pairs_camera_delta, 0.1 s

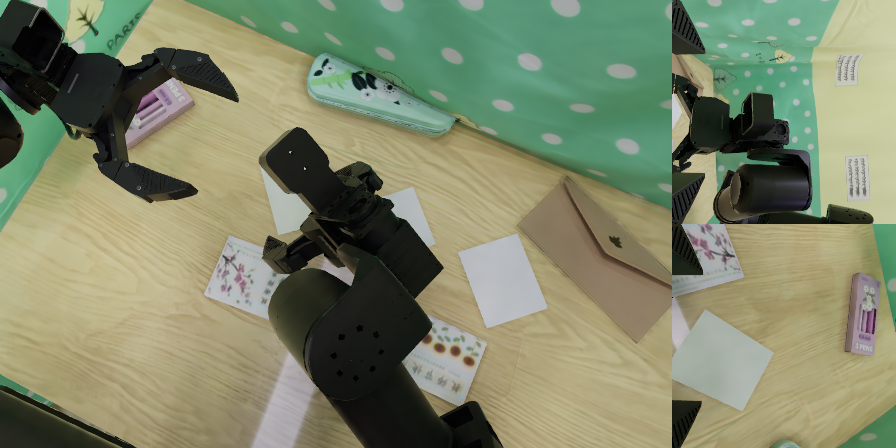R -44 -16 729, -38 -10 92, 68 -70 21, 107. L -112 -80 569, 93 35 -13, -37 91 -17, 102. Camera 765, 0 -25 -97

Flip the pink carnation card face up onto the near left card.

R: position x=+22 y=+3 z=-21 rotation rx=+2.0 ry=-3.0 rz=-0.3 grip=+1 | L: position x=+11 y=-2 z=+32 rotation rx=+4.0 ry=-2.6 rz=+4.3
